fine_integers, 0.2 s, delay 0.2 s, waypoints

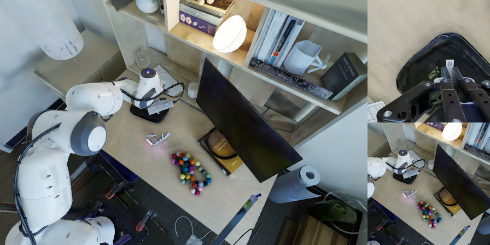R 635 247 73, 2 2 -100, -89 46 -1, 9. Camera 282 -257 1076, 35 29 -89, 64 -76 0
63452,24727,7327,-16170,26633,105,876

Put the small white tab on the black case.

64465,26628,5727,-16412,26812,-78,0
